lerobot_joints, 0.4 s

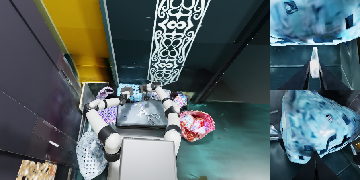R joints -47 6 -38 -53 -119 -53 9, 576 28 112, 26 58 -77, -41 79 45, 0. L joints -70 36 -93 -90 -77 13 -43, 567 133 151, 81 8 -59, -10 99 0, 16. Camera -149 21 1340, 51 3 -86, 6 -100 0
{"right_j1.pos": -47.2, "right_j2.pos": 6.3, "right_j3.pos": -38.5, "right_j4.pos": -53.2, "right_j5.pos": -118.6, "right_j6.pos": -52.6, "right_j7.pos": 9.1, "right_grip.pos": 0, "left_j1.pos": -69.8, "left_j2.pos": 36.4, "left_j3.pos": -93.2, "left_j4.pos": -89.8, "left_j5.pos": -76.7, "left_j6.pos": 12.6, "left_j7.pos": -43.2, "left_grip.pos": 18}

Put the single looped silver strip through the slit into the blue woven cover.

{"right_j1.pos": -47.2, "right_j2.pos": 6.3, "right_j3.pos": -38.5, "right_j4.pos": -53.2, "right_j5.pos": -118.6, "right_j6.pos": -52.6, "right_j7.pos": 9.1, "right_grip.pos": 0, "left_j1.pos": -67.3, "left_j2.pos": 35.6, "left_j3.pos": -94.3, "left_j4.pos": -88.9, "left_j5.pos": -78.6, "left_j6.pos": 14.7, "left_j7.pos": -42.9, "left_grip.pos": 14}
